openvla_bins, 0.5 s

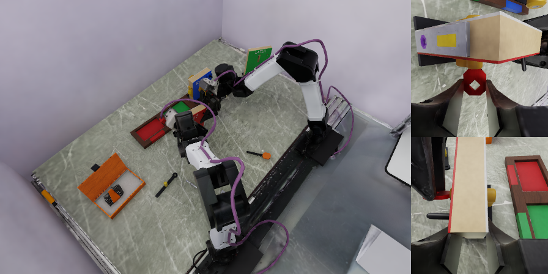R -25 -80 1057, -72 65 -24, -68 -60 42, 30. L -28 -20 1006, -4 -31 95, 57 -79 -23, 32. Camera 939, 0 -54 -84

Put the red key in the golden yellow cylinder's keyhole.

128 128 128 128 128 128 0 126 129 130 136 120 127 59
